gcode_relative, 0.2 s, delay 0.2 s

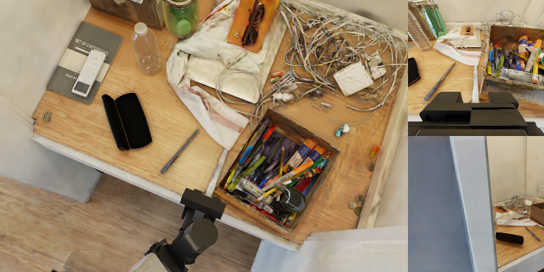R 457 -148 12, 87 8 -49, 8 -100 -1, 14. Camera 360 -186 1007, 23 11 -97, 45 -89 0

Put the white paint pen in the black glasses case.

G91 G1 X-0.9 Y13.3 Z-0.5 A0.0 B0.0 C0.0 S0.0
